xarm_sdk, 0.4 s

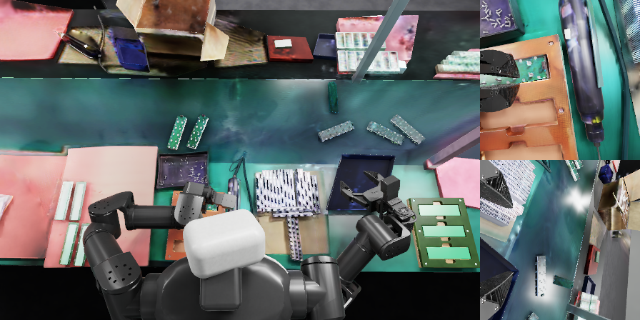R 381 -446 237, 77 31 -56, 37 -93 -1, 92. L 308 103 81, -1 0 -100, -98 22 1, 7. Camera 38 -44 1337, 35 0 -94, -2 -100 -1
right.set_servo_cartesian([381.0, -445.7, 237.3, -178.8, -55.8, 20.7])
right.set_gripper_position(850)
left.set_servo_cartesian([307.7, 103.1, 81.5, 179.5, 0.0, -102.8])
left.set_gripper_position(66)

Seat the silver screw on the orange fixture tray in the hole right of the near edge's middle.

left.set_servo_cartesian([308.7, 102.9, 85.3, 179.9, 0.0, -103.0])
left.set_gripper_position(95)
